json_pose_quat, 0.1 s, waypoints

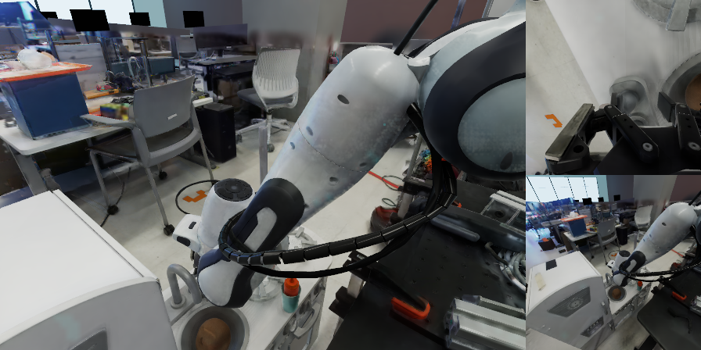R 698 173 45, 33 7 -94, -90 32 -29, 56. Camera 270 427 631, 57 -65 -49, -75 -66 0
{"arm": {"position": [0.698, 0.173, 0.045], "rotation": [0.158, -0.579, 0.797, -0.069], "gripper": 0.056}}

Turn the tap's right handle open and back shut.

{"arm": {"position": [0.698, 0.167, 0.052], "rotation": [0.159, -0.568, 0.803, -0.083]}}
